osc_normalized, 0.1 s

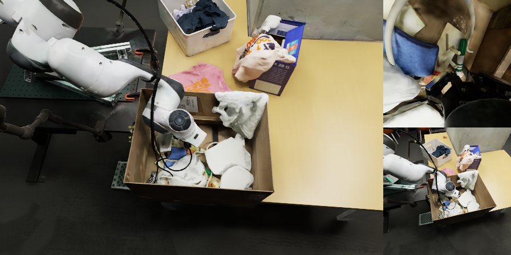R 547 -243 26, 1 32 -95, -25 92 31, 31. Camera 621 -731 1046, -5 46 -89, 99 10 0

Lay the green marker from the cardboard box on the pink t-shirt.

[0.006, -0.004, -0.010, 0.000, 0.000, 0.000, 0.36]
